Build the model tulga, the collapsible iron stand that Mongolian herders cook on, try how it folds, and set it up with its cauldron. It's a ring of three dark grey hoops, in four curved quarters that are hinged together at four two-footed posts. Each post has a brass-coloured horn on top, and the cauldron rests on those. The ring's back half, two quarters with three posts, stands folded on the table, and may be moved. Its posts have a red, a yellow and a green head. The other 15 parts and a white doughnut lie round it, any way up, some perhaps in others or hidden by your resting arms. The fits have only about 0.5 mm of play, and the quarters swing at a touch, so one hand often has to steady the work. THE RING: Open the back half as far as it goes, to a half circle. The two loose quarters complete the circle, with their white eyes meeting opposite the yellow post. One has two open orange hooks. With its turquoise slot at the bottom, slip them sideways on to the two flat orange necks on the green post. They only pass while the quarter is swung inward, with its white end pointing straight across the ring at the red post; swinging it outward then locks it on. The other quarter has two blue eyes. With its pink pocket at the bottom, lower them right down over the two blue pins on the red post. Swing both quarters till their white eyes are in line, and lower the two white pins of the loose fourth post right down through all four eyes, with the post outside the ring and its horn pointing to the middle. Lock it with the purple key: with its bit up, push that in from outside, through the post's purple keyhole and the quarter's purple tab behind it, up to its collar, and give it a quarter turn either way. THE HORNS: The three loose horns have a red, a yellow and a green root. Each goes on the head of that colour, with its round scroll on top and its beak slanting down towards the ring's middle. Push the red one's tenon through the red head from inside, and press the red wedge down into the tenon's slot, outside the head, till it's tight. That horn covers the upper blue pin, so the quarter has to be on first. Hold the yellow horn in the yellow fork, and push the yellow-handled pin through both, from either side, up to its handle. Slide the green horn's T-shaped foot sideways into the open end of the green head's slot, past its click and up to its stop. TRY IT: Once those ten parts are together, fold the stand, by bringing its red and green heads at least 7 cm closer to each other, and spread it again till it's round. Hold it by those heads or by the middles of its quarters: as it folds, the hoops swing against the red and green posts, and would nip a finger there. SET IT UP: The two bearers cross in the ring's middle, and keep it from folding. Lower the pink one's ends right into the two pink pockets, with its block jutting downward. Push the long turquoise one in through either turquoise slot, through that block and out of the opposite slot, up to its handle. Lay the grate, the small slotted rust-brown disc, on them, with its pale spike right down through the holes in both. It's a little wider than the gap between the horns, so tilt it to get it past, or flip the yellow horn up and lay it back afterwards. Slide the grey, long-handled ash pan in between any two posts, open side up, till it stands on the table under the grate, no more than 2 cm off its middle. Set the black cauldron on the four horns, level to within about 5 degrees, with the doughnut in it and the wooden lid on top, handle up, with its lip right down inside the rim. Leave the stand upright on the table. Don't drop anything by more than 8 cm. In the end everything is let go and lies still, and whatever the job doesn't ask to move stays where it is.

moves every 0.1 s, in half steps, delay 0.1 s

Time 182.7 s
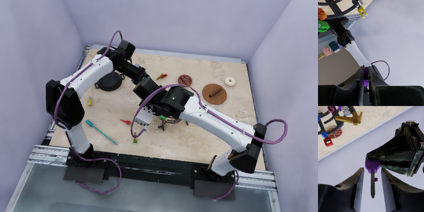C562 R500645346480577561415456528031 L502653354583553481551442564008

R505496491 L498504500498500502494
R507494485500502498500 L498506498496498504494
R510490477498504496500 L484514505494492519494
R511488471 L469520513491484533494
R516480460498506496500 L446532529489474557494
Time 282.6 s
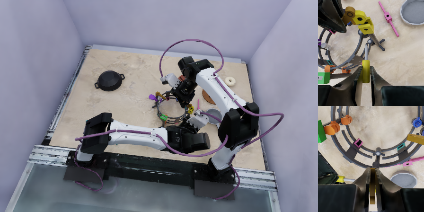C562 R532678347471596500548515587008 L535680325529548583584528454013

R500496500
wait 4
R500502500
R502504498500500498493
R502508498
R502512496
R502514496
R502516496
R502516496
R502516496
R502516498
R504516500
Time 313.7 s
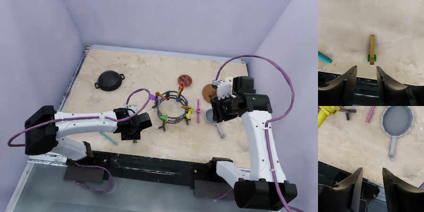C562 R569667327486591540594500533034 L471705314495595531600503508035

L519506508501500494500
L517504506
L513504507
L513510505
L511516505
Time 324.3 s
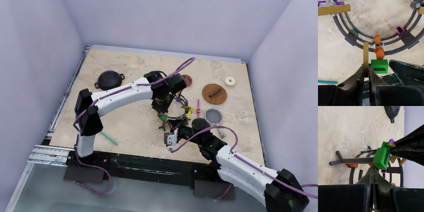C562 R514684327417535544498420559000 L507680338512596525588501453008

L512498497
L512498497
L512498499
L512498499
L510500497
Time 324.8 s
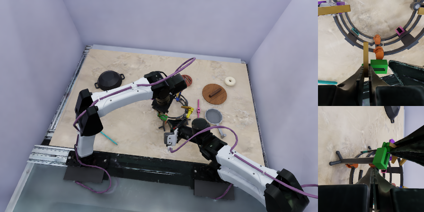C562 R514684327417535544498420559000 L507679338512596525588501453008

L506502497
L504502500
hold
hold
hold
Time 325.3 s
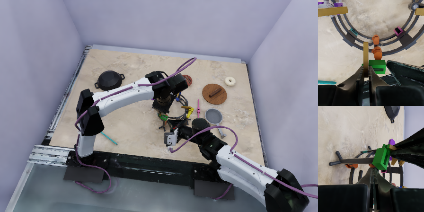C562 R514684327417535544498420559000 L508680338512596524588500453008

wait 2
R500492500
R500486502502496502500
R498486502 L504500500
R498492500 L508500497
L512500495
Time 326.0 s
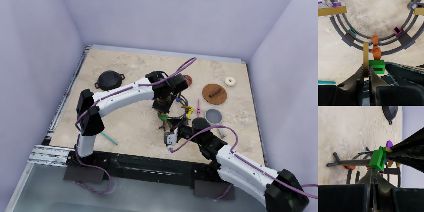C562 R513683328417533544498419558000 L508680338512596524588500453008

L515500493
L519500490
R498498498 L521500490
L517500490
L515500491
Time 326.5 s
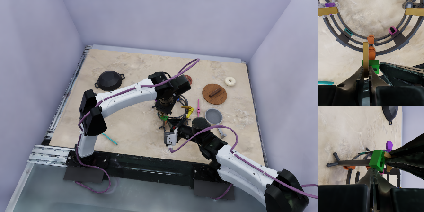C562 R513683328417534544498419558000 L511680336513596524588500452008

R496500498 L513500493500498498493
R496500500 L513500491
L510500495
L508500497
L508500495
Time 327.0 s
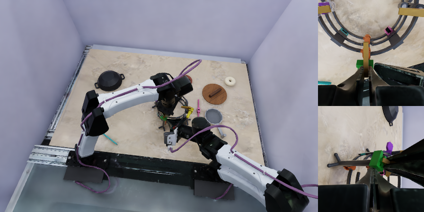C562 R513683327416534543497419559000 L513680335513596524588500453008

L508500495
L508500495
L508500495
L508500495
L508500497
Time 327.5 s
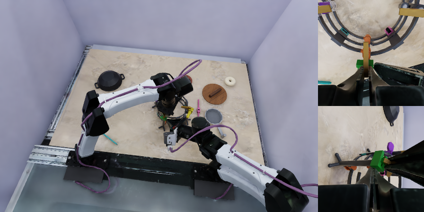C562 R513683327416534542497419559000 L513680336512596524588501453008

L508500497
L508500497
L508500497
L506500497
L506500497
L506500497498500498528
R500496502 L506500497498500498528
R502500500500502498500 L504500498498500498525
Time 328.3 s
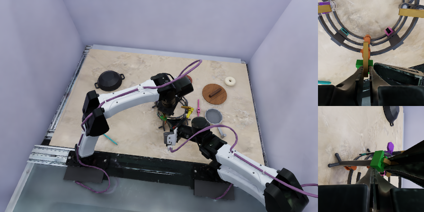C562 R513683328416534542497419559000 L515680334515596523588498453033

R504504498 L486504503
R515506493498502496500 L481496508501498508500
R527508487495502494500 L481490508501498508500
R537508483493504495500 L479484508499498508500
R542520476489502493500 L477480510499498508500
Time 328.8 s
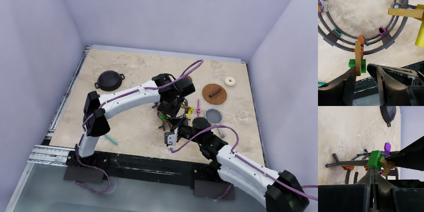C562 R514680327416531544499418557000 L516678334515596524588497453035

R545530470483504490500 L473478509499500510500
R549540461475506486500 L471476507499500512500
R551530449466510483500 L471470507499500512500
R555512443460512484500 L469466507497500512500
R563480440455520486500 L465466507497500514500
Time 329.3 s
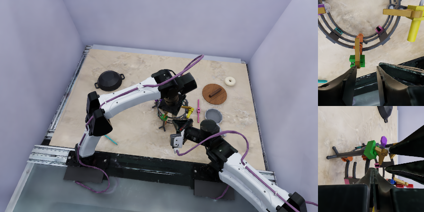C562 R520675323417532546500418558000 L518672335518596524588495453035

R570468435447526487500 L460470506498500516500
R582464432436536486500 L461474510499500516500
R592464429428542487500 L465476515503498516500
R598462429419552490500 L469446515520498502500
R602458430411558490500 L469418517535498493500
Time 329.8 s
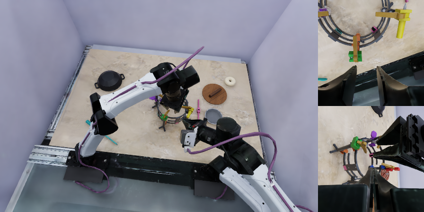C562 R530651315423536552513429569000 L520665336521595525588493453035

R600462450405570495500 L463416508549496489500
R597468467401578499500 L466410501557498485500
R587500502406588505500 L470444501554496481500
R573522525411592510500 L481478512548494479500
R550566560419592514500 L482526522543490482500
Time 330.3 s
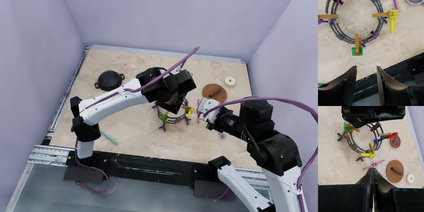C562 R544633318445555563550462577000 L516655330531584545586495449035

R534590587425596515500 L488548523541488482500
R518618607437590514500 L486562519537490483500
R507626620451586511500 L485562515533490483500
R499638621461576508500 L482552518527490485500
R495640615469568507500 L478544520523490492500
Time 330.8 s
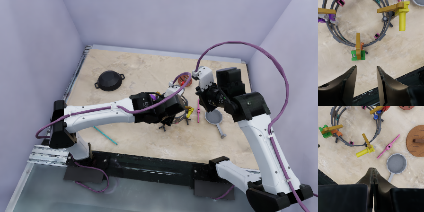C562 R545653340471577557584492554000 L513671328535576555586497449035

R490634603476556504500 L478522520518492496500
R486632592478548502500 L474508519514492501500
R490614563480536500500 L474494521512492501500
R492598539480526496500 L472492519512492503500
R499564508486516495500 L470496519511494505500
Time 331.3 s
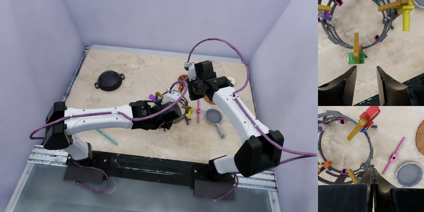C562 R541675360482584552595500533000 L514674328537573558587495450035

R503540490487512495500 L467498517511494507500
R508522479492508497500 L467500517509494507500
R510518475489506495500 L467500517509494507500
R512520473489506495500 L471498515509494507500
R511522469487506495500 L479498514507496505500
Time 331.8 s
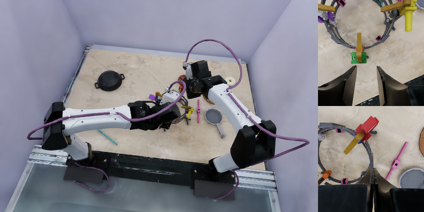C562 R540678363483583553595500530000 L512674329536571560587497451035

R511522469487504495500 L487500509505498506500
R510516473489502495500 L490506505503500506500
R506506481494502497500 L494506503
R503500488 L494506501
R501498494 L496504500
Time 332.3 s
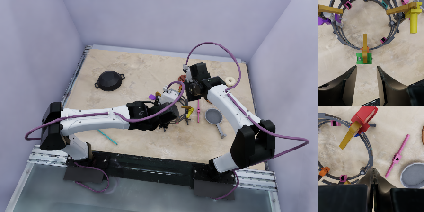C562 R542681359486586548596500528000 L511673330535570562588499452035

R502496496 L498504500
R500494500
R500492502
R500494502
hold
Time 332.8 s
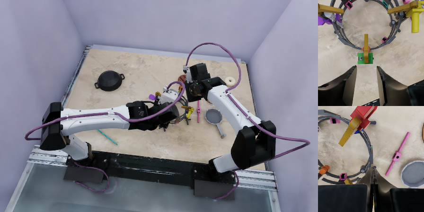C562 R542680358486586548596500528000 L510674330534570562588500452035

hold
hold
R500500502500500500533 L502500498498500500522
R500500502500500500533 L502500498498500500522
R500500502500500500528 L502500498498500500516
hold
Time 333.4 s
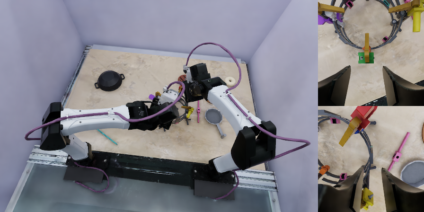C562 R542680358486586548596500528032 L510674330533571562588501452057

L504498500
L506498499
L506498499
L507518511500498498500
L506536526
L506536526
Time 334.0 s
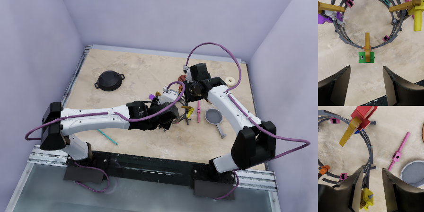C562 R542680358486586548596500528032 L510674331533571562588500453057

R495516509500498502500 L510548523
R493530513 L515546515
R489540515 L519544514
R491542513 L515536513
R493544513 L511522509
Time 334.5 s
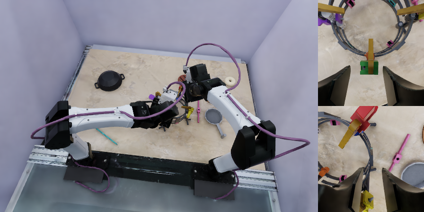C562 R542683359486586549596500528032 L510682335532572562589501454057

R493538513 L510512503
R495538513 L506510501
R495538511 L504510500
R497538510 L502512500
R497538510 L502510500
